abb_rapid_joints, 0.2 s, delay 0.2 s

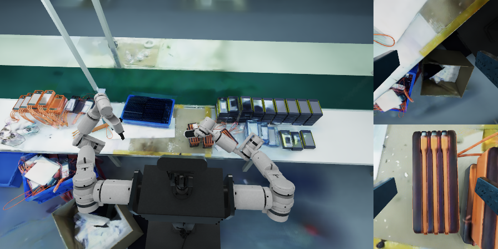R joints -39 97 33 -77 17 89 47, 505 -50 96, 50 10 -86, 19 -98 0, 94. L joints -141 -66 125 -107 -63 132 -15, 404 424 235, -8 0 -100, -66 -75 5, 94. Camera -181 -25 1349, 51 2 -86, 4 -100 0
T_ROB_R: MoveAbsJ [-39.5,96.7,33.3,-76.9,16.7,89.0,47.4], vmax, fine, tool0;
T_ROB_R: g_MoveTo 94.0;
T_ROB_L: MoveAbsJ [-140.7,-65.5,124.7,-107.2,-63.3,131.8,-15.0], vmax, fine, tool0;
T_ROB_L: g_MoveTo 94.0;

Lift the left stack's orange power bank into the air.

T_ROB_R: MoveAbsJ [-41.4,96.6,32.4,-74.7,15.6,85.5,47.4], vmax, fine, tool0;
T_ROB_L: MoveAbsJ [-141.0,-65.6,124.7,-106.9,-63.4,131.9,-14.9], vmax, fine, tool0;
